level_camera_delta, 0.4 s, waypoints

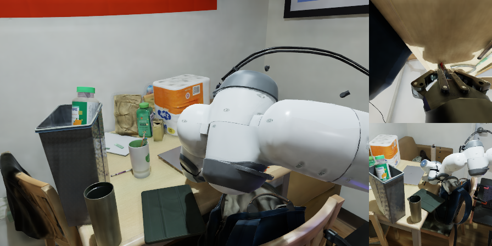R 211 595 890, 63 74 24, -35 0 94, 9. Camera 612, -1 37 93, 100 4 0

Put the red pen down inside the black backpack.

R477440471495497505491
